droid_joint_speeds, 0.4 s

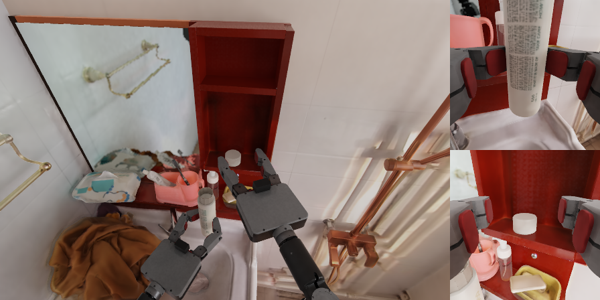R joints -102 105 -145 90 -102 -36 -99, 587 -55 283, 95 30 0, 30 -95 -2, 106. L joints -75 -108 124 -54 -3 -39 26, 531 50 55, 87 -49 -1, -49 -87 -3, 27. Torso joints 382. Base. Camera 75 -1 730, 78 -1 -63, -1 -100 0

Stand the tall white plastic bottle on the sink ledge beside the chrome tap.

[-0.03, 0.00, -0.02, 0.05, 0.02, 0.00, -0.05, 0.00, 0.00, 0.00, 0.00, 0.00, 0.00, 0.00, 0.00, 0.98, 0.000, 0.000, 0.000, 0.000]
